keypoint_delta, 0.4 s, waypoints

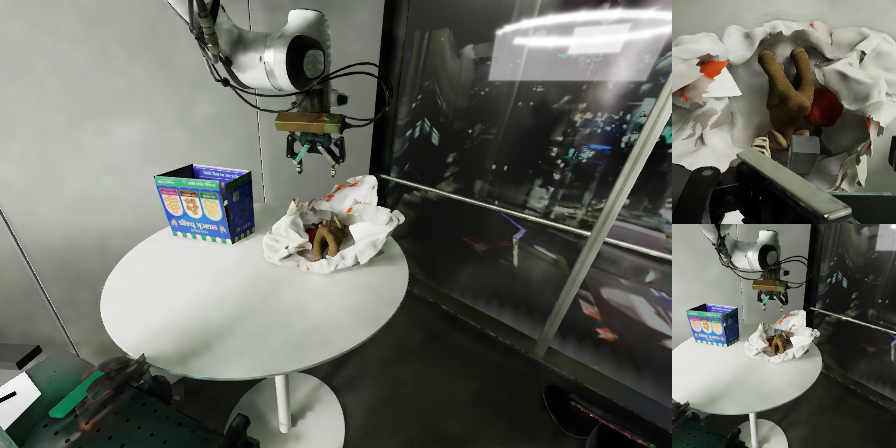R -43 208 724, 4 98 19, -98 0 19, 83. Camera 500, 2 44 90, 100 -4 0

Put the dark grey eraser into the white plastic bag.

R500501500495501500505501499
